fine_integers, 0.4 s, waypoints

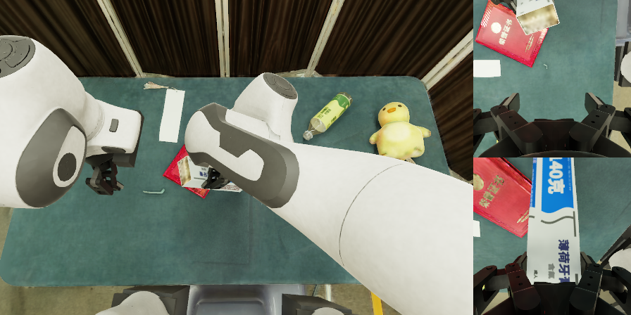R 372 107 193, -23 46 -86, -94 -34 7, 59. L 335 260 317, 0 0 -100, -100 -2 0, 85. Camera 161 11 864, 36 2 -93, 8 -100 1
37152,10732,19328,-22846,16372,6830,5923,33466,26046,31665,-22354,22009,-9,8492

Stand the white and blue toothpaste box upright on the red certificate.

43749,12597,21030,-21085,14217,10065,1916,33465,26045,31665,-22354,22009,-9,8492
